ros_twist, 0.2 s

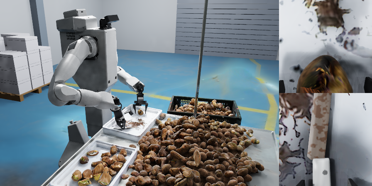R 299 -188 36, 23 14 -96, 54 -84 1, 42. L 339 87 41, 22 -57 -79, -92 -38 1, 78. Camera 967 -1651 886, -32 88 -34, 94 34 0

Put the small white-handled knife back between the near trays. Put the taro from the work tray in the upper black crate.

right_twist: {linear: {x: 0.011, y: -0.001, z: 0.001}, angular: {x: 0.00, y: 0.00, z: 0.00}}
right_gripper: {position: 0.043}
left_twist: {linear: {x: 0.002, y: 0.000, z: -0.001}, angular: {x: 0.00, y: 0.00, z: 0.00}}
left_gripper: {position: 0.079}
